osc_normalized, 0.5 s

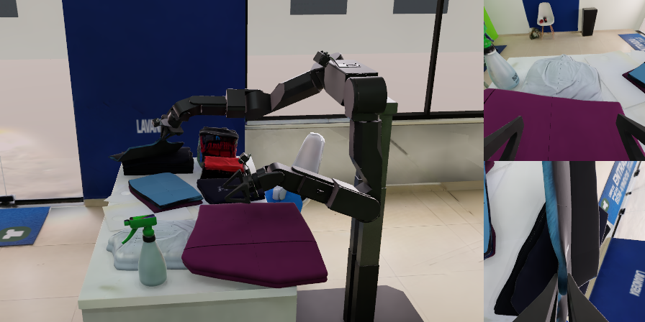R 679 -399 171, 51 -32 -79, 41 -72 56, 9. L 446 229 176, 94 -1 -34, -1 -100 0, 99. Camera 552 1788 853, -9 -94 -34, -100 10 0

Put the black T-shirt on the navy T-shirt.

[-0.035, 0.036, -0.272, 0.061, -0.018, -0.417, 1.00, 0.000, 0.000, 0.000, 0.000, 0.000, 0.000, -0.98]
